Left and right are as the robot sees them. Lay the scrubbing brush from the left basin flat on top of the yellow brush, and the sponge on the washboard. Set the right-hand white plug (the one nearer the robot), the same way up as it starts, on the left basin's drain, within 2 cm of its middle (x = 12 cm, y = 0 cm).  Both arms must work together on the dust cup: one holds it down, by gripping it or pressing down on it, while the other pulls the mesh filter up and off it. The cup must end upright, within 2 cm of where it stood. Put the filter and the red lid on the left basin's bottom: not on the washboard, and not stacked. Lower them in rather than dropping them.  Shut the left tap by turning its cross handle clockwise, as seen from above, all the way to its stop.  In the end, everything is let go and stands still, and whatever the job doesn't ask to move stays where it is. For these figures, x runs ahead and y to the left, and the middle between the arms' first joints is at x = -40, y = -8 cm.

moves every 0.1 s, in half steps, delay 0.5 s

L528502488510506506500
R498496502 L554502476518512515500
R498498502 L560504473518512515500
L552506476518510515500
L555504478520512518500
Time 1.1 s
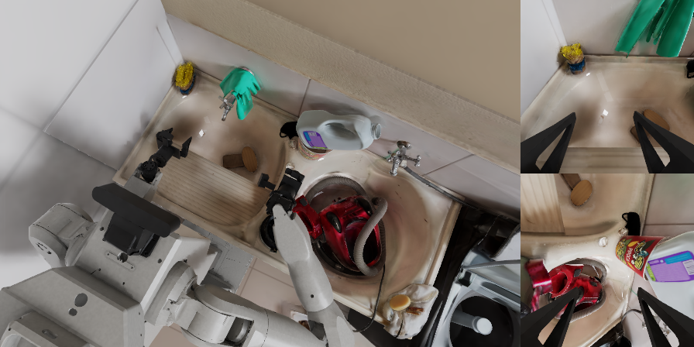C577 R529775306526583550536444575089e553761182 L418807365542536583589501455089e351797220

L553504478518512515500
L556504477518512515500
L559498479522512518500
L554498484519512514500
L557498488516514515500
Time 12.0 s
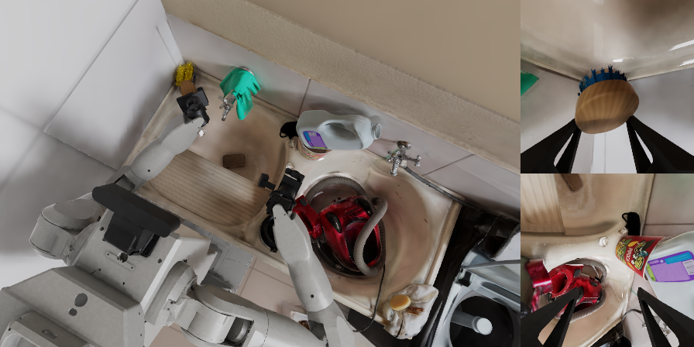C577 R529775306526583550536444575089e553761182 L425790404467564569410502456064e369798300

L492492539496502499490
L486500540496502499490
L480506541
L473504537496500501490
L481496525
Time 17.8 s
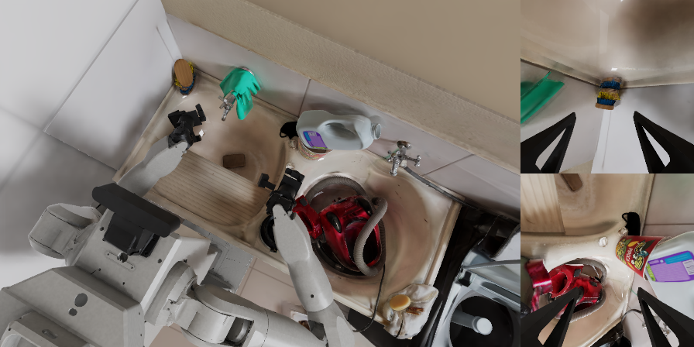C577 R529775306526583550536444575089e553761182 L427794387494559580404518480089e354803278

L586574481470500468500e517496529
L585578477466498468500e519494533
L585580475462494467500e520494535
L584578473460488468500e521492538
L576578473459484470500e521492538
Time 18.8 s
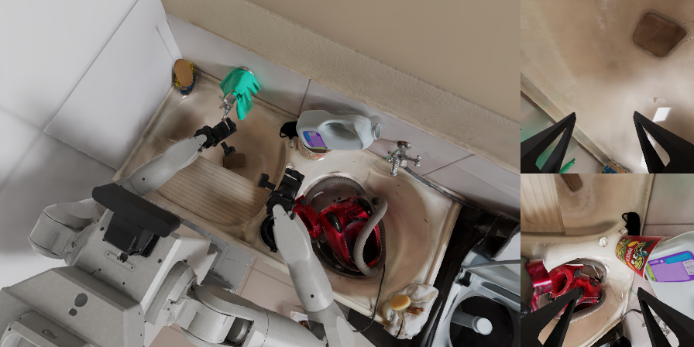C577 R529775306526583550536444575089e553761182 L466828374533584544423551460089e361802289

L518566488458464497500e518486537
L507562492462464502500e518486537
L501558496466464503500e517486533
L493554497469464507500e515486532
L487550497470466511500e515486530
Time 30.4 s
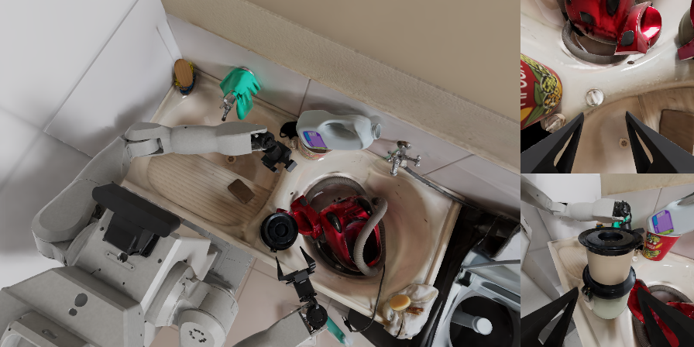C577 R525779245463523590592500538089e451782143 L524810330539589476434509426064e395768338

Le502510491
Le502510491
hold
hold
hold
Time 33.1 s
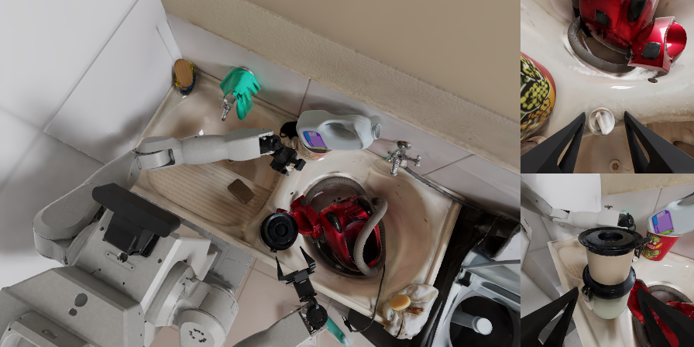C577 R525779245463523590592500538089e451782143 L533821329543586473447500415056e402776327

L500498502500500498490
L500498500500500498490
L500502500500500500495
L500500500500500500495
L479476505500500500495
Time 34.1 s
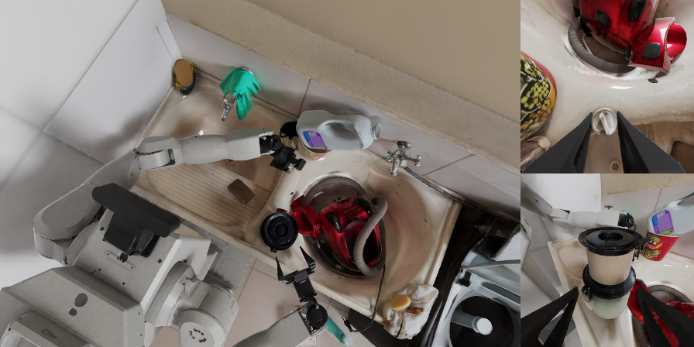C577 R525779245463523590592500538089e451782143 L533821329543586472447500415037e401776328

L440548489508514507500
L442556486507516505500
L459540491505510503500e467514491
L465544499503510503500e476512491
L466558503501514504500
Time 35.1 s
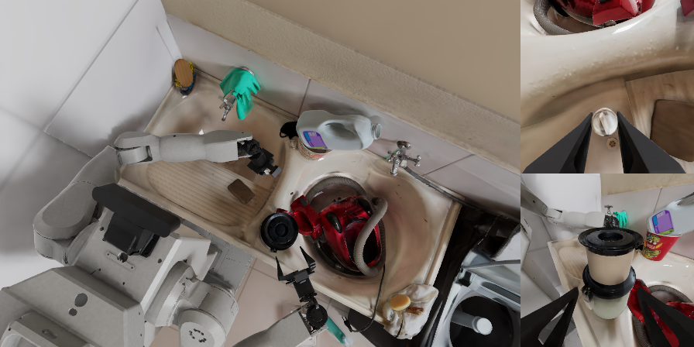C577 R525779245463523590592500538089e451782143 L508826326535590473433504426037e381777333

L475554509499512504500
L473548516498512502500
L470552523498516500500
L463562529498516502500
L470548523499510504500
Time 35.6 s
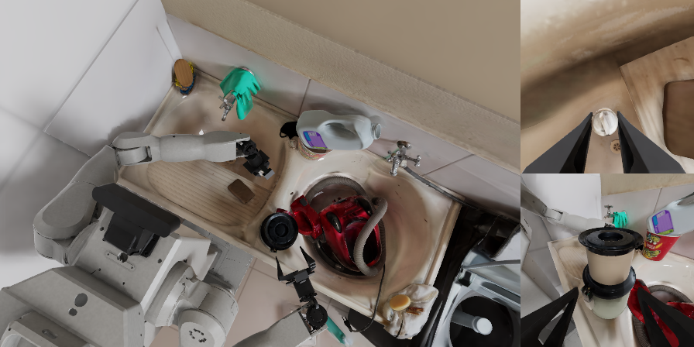C577 R525779245463523590592500538089e451782143 L502839328531590469424504435037e379777332

L469540527500512502500
L466540532498516498500
L458548542498516498500
L468536532498510500500
L464532532498510500500
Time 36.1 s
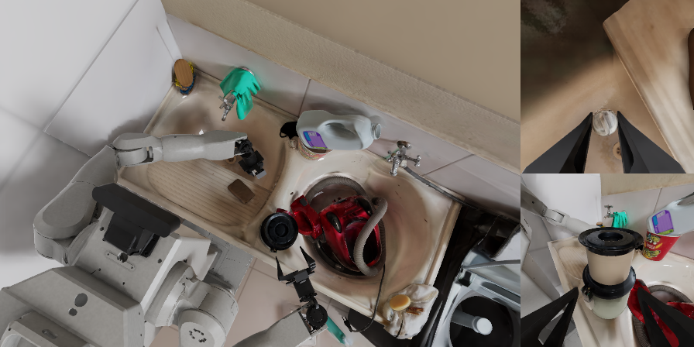C577 R525779245463523590592500538089e451782143 L495854332525590463416501445037e378778332

L458532540496514499500
L453536547496516499500
L465528538498510500500
L467526536498510500500
L461530537496514499500
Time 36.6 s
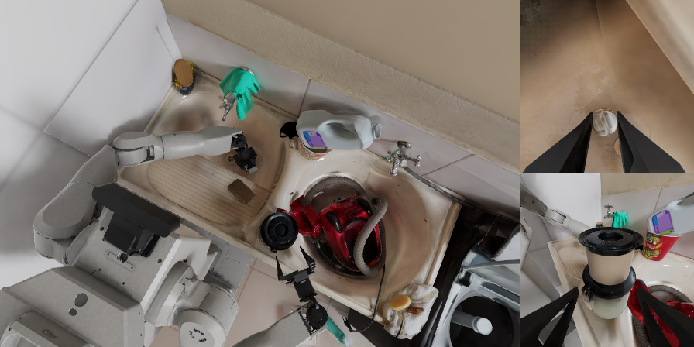C577 R525779245463523590592500538089e451782143 L486864340521589458410501456037e378777332

L456534542496514499500
L468526534498508500500
L472524522498506500500
L473528516498506500500
L477528509500506498500
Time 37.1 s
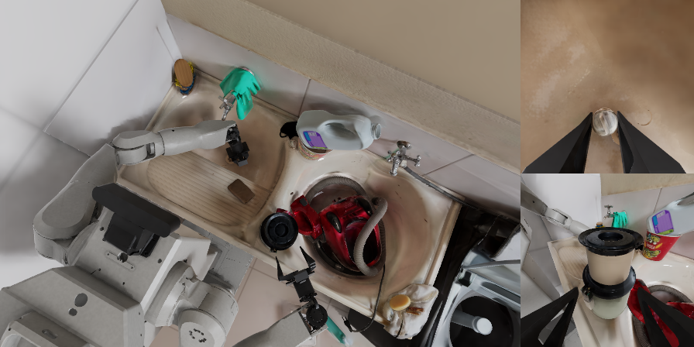C577 R525779245463523590592500538089e451782143 L476871349517587454406501466037e378777333

L481522506500506498500
L482520504
L484520501
L491516496
L490516492
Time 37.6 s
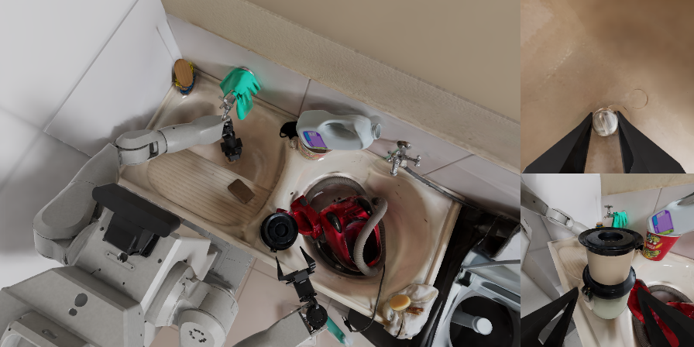C577 R525779245463523590592500538089e451782143 L468878356514586450404501473037e381777333

L490516494
L489516496
L489516496
L493512495
L497508495
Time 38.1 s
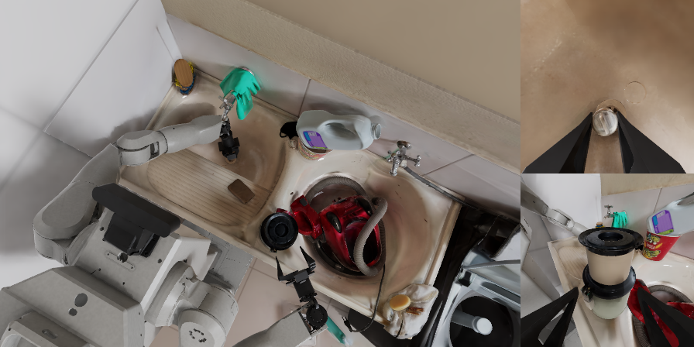C577 R525779245463523590592500538089e451782143 L465881357514586450403501474037e382777332

L501504494
L501502496
L501502496
L499502496
hold
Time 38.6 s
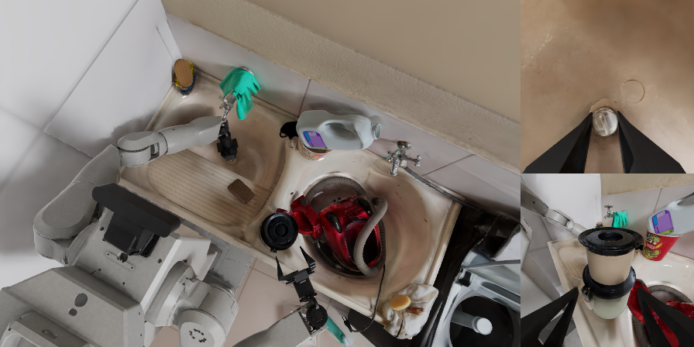C577 R525779245463523590592500538089e451782143 L463884357514586450403501474037e381778331

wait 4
L500500502500500500522
L500500502500500502522
L500500500500500500515
hold
hold
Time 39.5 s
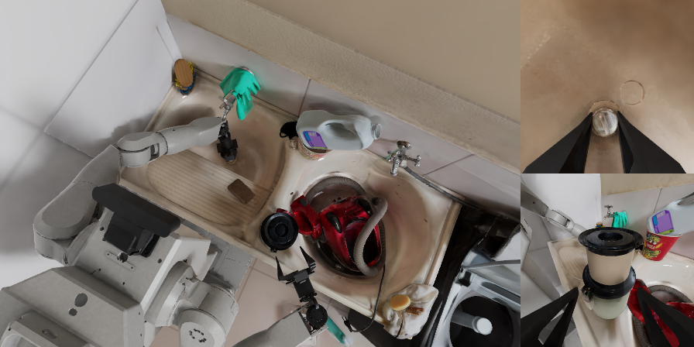C577 R525779245463523590592500538089e451782143 L462885357514586450403501475037e381778331

hold
hold
L498468517496500501500
L495436534494500499500
L521438520499496496500
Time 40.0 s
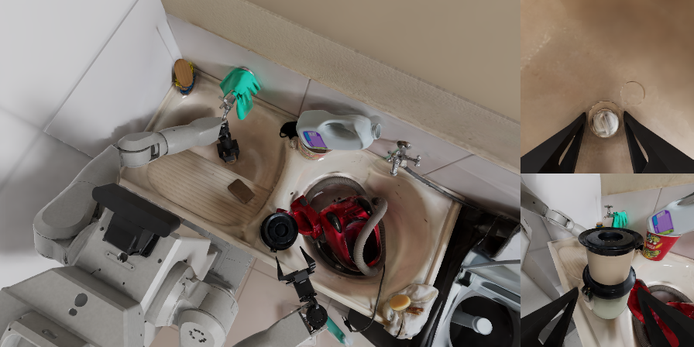C577 R525779245463523590592500538089e451782143 L463885356514586450403501475058e381778331

L550446512507494494500
L557462488507494496500
L564474465507496496506
L564484457508496498506
L566488457508496500500
L547494469
L546488467506498499500
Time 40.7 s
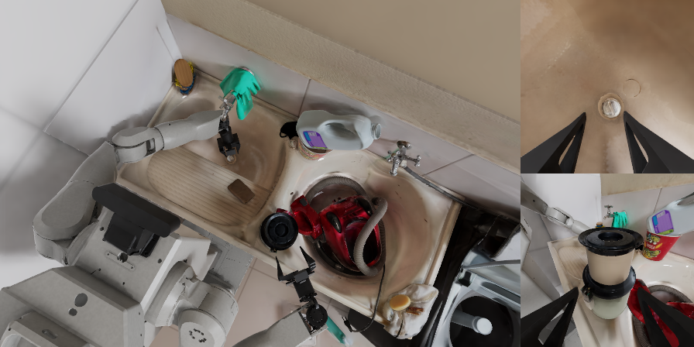C577 R525779245463523590592500538089e451782143 L468873360516586451404502472058e379775334

L554480468510496498500
L558476465512496499500
L539482473508498498500
L552460464510496498500
L562438458514492499500
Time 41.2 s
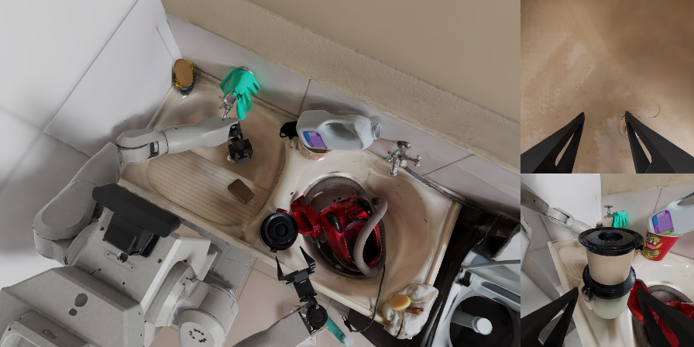C577 R525779245463523590592500538089e451782143 L482870351518588457405505469063e382776334

L565410453518494498505
L560396458518494498505
L548388465518494498500
L536386470516494499500
L529386473516494499500
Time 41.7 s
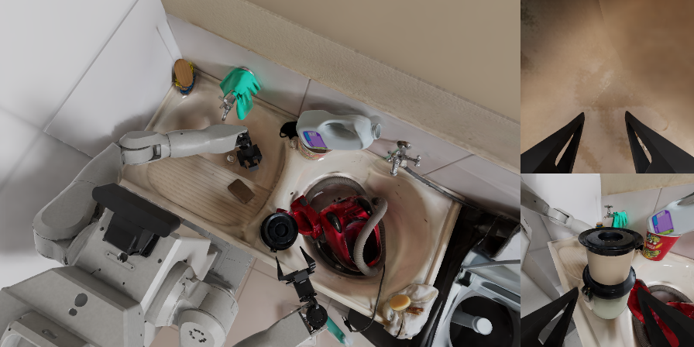C577 R525779245463523590592500538089e451782143 L493863343519593468407507464063e385775334

L524388478516494500500
L530388471513494501500e526474517
L539392461509496502500e544472513
L555406441503498505500
L567420430500500508500
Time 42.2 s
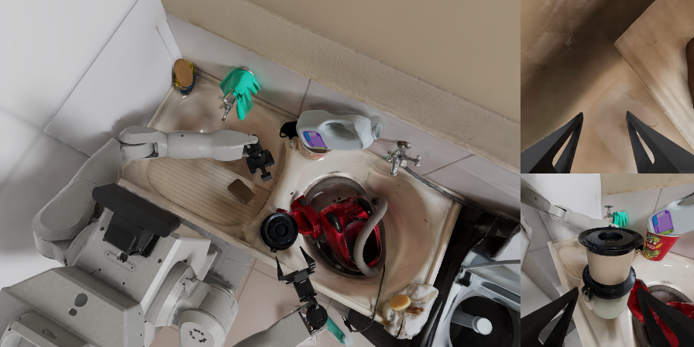C577 R525779245463523590592500538089e451782143 L505839333521596481409513461066e387771337

L571444431495502507500
L566468436493502506500
L557486442490500508500
L531498463492500508500
L535504462492502508500e550486485
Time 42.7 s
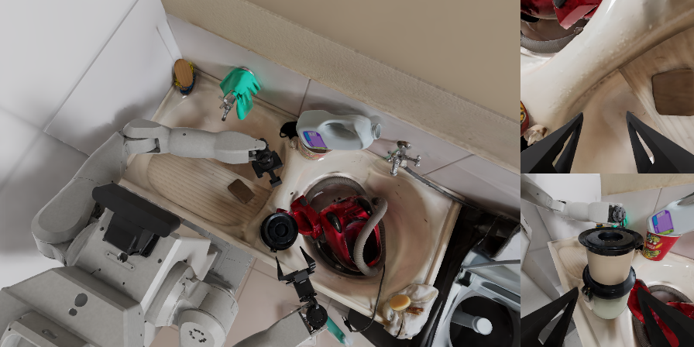C577 R525779245463523590592500538089e451782143 L514814322516598489410510458066e397764340

L544512456488502509500e561486478
L556512449486502509500
L542502460491504506500
L539506455489504506500
L544512449486504509500
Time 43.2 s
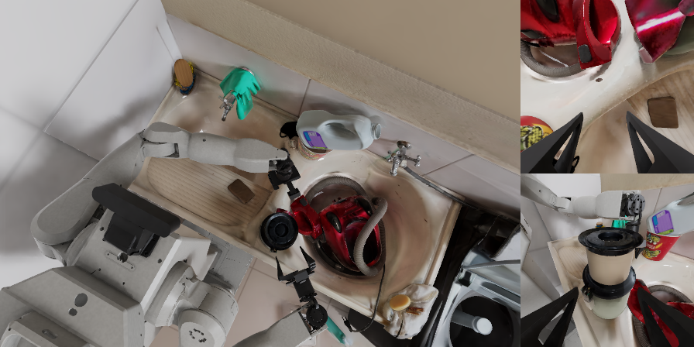C577 R525779245463523590592500538089e451782143 L525809311511598483409503459066e413762336

L549518452484502510500e567482461
L537508455487502507500e550478477
L532506466493502506500
L534500476493502504500
L530504477493502504500
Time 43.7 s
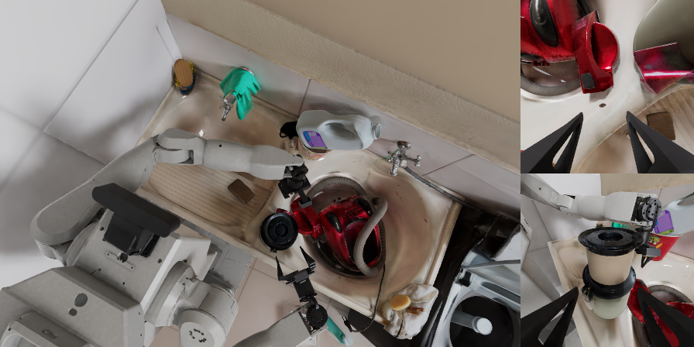C577 R525779245463523590592500538089e451782143 L535813301503596474408492461066e426760330

L521504475493502504500
L518502478495502503500e526482488
L514502481495500503500e523480493
L514500489498500502500
L517496492496500501500
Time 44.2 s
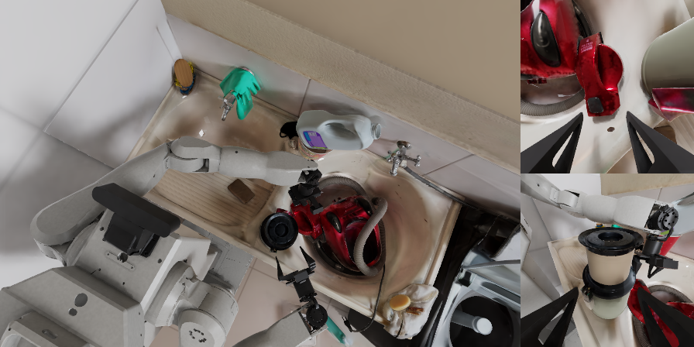C577 R525779245463523590592500538089e451782143 L543816293497594465409483463066e437757322

L514498489
L513500487496502501500
L508498490e514486497
L505496493e509486502
L502496502
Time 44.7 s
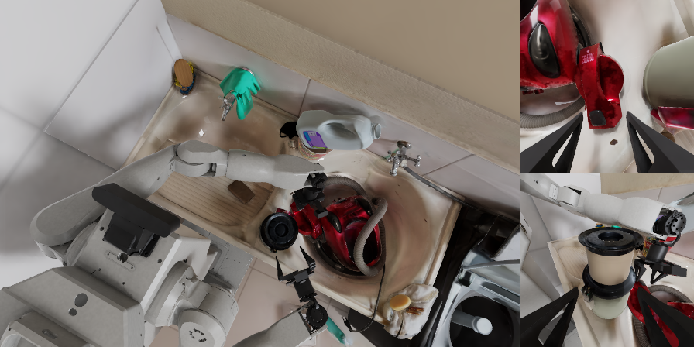C577 R525779245463523590592500538089e451782143 L546818288494592461409479464066e443755318

L505494503
L502496502
hold
hold
hold
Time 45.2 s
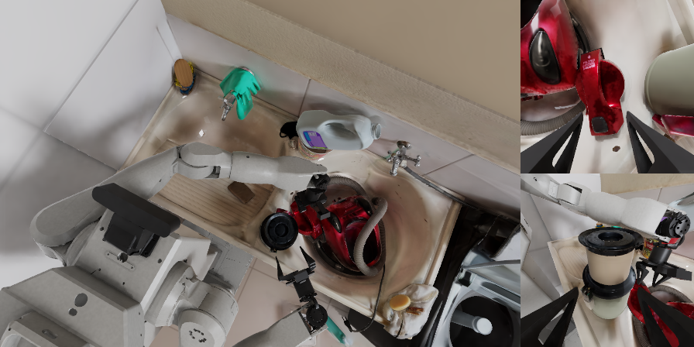C577 R525779245463523590592500538089e451782143 L548818286492591459409477466066e445753316

L510518488501494494500
L519534473501488487500
L516546462499486488500
L511552457498488490500
L507548468499490494500
L507540474499492494500
L504534481499494496500
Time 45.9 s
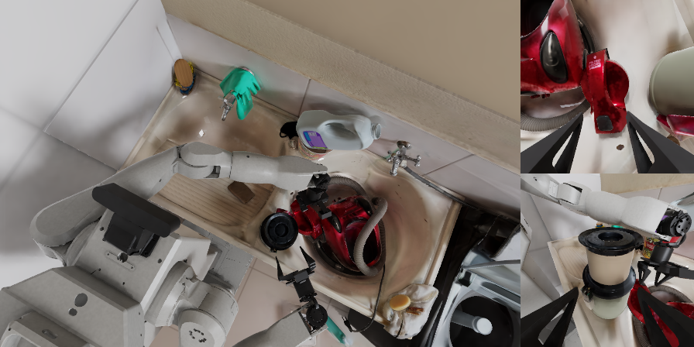C577 R525779245463523590592500538089e451782143 L551818287498592460409482463066e445754316

L501530485
L500518492500498500460
L501508494500500500460
L499502494500500500460
L499500496500500500462
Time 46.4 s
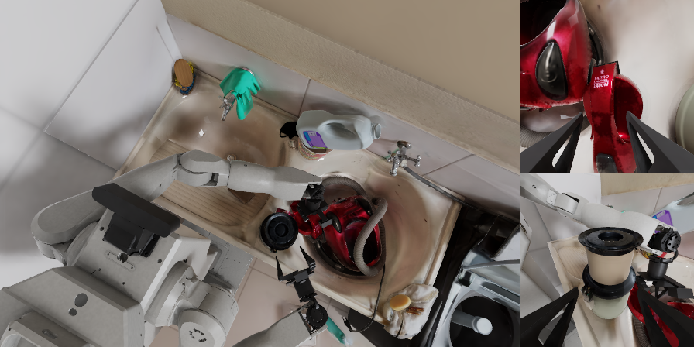C577 R525779245463523590592500538089e451782143 L554830279509591460411489455066e443761311

L499502496500500502462
L500504498500500502462
L507470503
L512438510
L521428528
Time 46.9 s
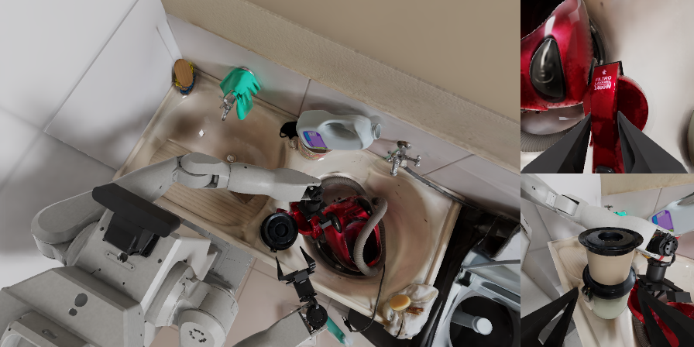C577 R525779245463523590592500538089e451782143 L554831278510591460412490454039e443763310

L536420543
L532420561511502494490
L519424568519504492490
L497436568527506492490
L479450572531506491490
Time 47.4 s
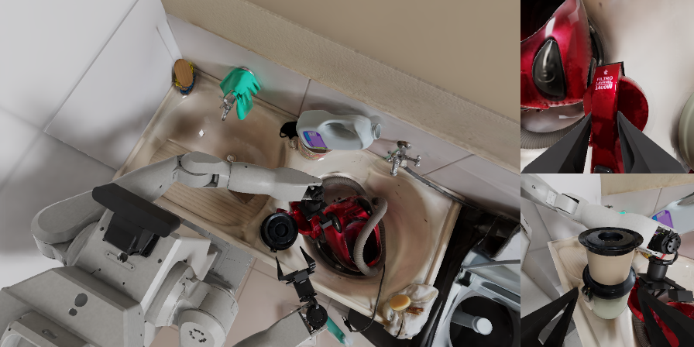C577 R525779245463523590592500538089e451782143 L555826280508592461412488454038e444760312

L476466560525504492490
L465472555522502497490
L457472555522504499490
L453462557524506497490
L471468543516504497490
